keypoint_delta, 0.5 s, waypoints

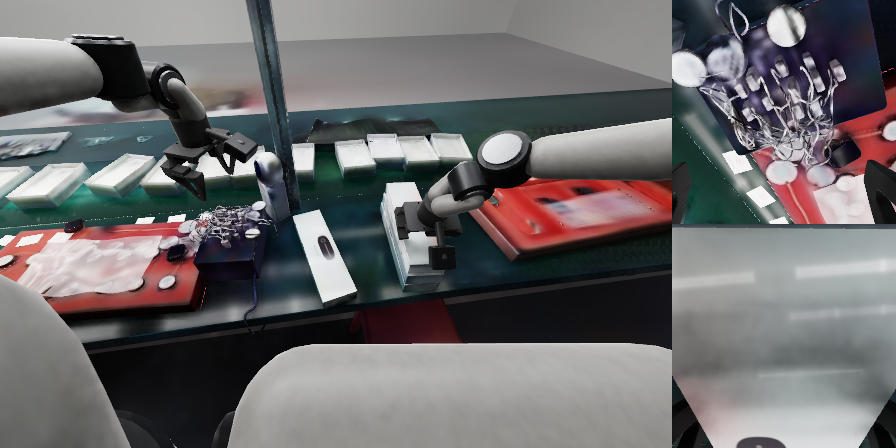R 182 427 381, -1 96 29, -100 0 -4, 78. L -247 305 420, 0 100 0, -30 0 -95, 89. Base. Camera 519, -1 72 70, 100 1 0

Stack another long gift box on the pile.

R499499501511499503487499501 L500500500500500500500500500 B500500500
